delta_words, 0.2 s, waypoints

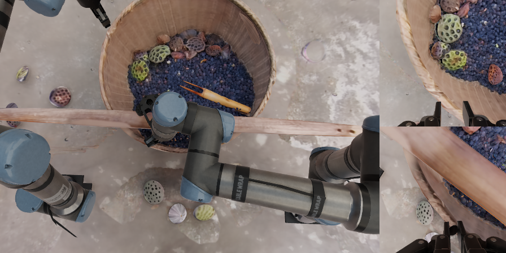R -119 825 156, -19 98 -3, 79 17 59, 13. L -319 745 553, 1 100 3, 55 2 -83, 29. Camera 1307, -3 97 23, 100 3 0

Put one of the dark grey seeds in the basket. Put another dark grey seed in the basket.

R right 28 up 29 away 81 tipaway 3 cw 5 tipright 2 close 13 L right 0 tipaway 0 open 1
